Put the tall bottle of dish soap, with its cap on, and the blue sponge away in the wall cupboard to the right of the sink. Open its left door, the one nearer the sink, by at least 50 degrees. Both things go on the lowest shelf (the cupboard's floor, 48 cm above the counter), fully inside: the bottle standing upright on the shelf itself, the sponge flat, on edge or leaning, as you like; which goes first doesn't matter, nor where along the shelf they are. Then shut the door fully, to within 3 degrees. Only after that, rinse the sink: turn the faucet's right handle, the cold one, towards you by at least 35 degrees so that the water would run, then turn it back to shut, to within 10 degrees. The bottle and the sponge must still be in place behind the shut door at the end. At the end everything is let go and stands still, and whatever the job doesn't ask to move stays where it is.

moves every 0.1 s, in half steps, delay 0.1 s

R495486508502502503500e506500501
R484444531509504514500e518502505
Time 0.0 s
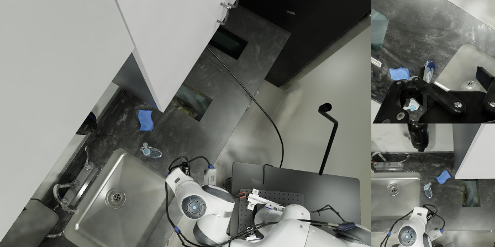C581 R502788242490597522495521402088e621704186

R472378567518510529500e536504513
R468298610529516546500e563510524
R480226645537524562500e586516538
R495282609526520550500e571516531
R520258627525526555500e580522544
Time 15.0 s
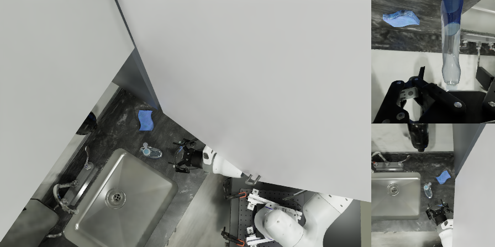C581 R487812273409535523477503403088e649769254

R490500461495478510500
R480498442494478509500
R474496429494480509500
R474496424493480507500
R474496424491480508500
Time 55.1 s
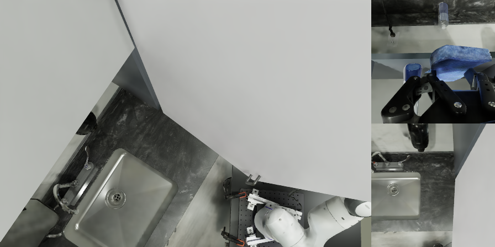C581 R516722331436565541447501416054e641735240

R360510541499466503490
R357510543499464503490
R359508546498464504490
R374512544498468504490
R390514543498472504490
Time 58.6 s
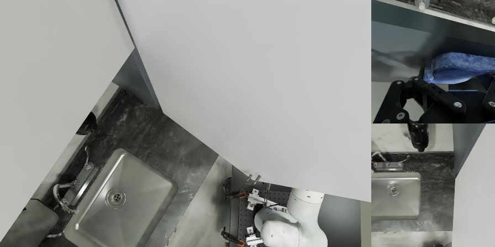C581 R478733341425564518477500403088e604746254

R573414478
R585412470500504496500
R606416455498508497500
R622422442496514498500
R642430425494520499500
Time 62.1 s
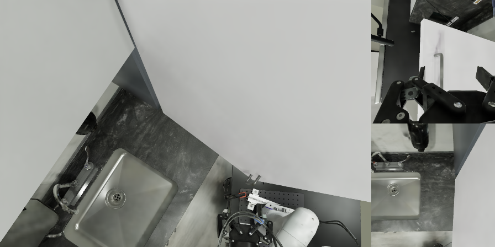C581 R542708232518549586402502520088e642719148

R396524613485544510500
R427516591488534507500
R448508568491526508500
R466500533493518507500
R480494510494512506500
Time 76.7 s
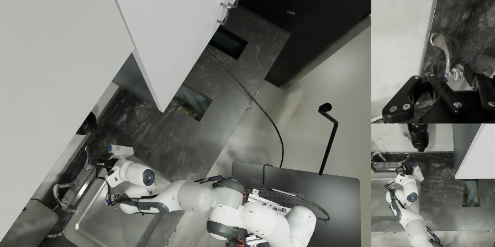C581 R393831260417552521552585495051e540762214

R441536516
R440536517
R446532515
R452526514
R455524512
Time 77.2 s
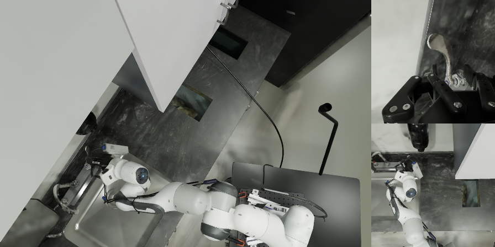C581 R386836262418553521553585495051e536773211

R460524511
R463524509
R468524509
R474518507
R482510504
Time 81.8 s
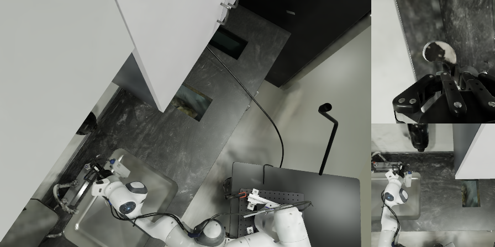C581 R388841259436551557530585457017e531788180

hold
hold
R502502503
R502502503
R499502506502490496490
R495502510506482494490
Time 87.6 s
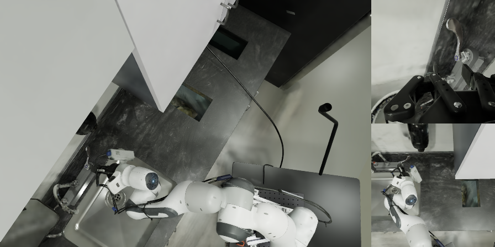C581 R399818252416552515552585497046e549746216

R527492554507508500500
R523492547504506500500
R515494531
R507496515
hold
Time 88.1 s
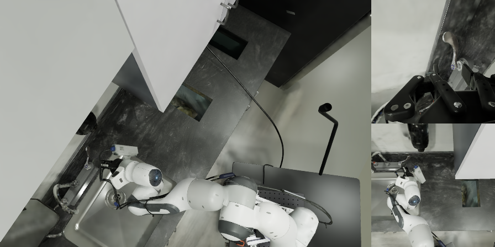C581 R402817259417552519552585497046e550745218

R498500497
R497502495
R495502496
R496502498
hold
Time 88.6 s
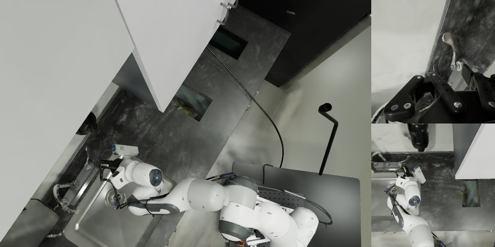C581 R402817258417552519552585497046e550744218

hold
R498500504
hold
hold
hold
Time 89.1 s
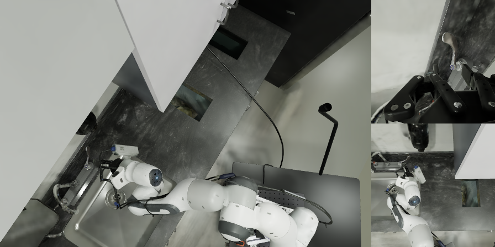C581 R402817258417552519552585498046e550744217

R496498500
R496498500
hold
hold
hold
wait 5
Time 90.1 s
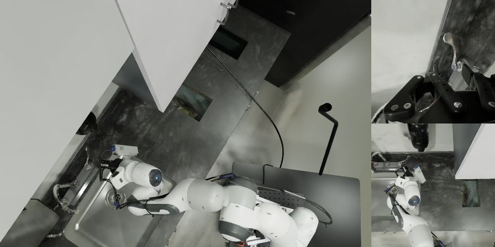C581 R402816258417552519552585498046e550744217

hold
hold
hold
hold
hold
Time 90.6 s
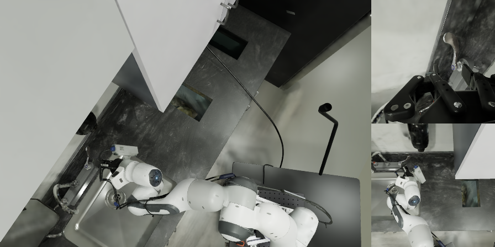C581 R402816258417552519552585498046e550744217

done
